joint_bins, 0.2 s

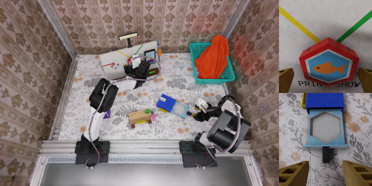R joints -37 77 36 -55 -42 -99, 198 -310 70, 32 58 -75, 88 -48 0, 45. L joints -40 127 88 10 -54 -23, 524 71 138, 90 33 -29, 34 -94 -1, 88. Camera -165 4 949, 49 2 -87, 0 -100 -3

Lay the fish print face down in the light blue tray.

128 128 128 128 128 128 125 130 131 129 132 130 130 242
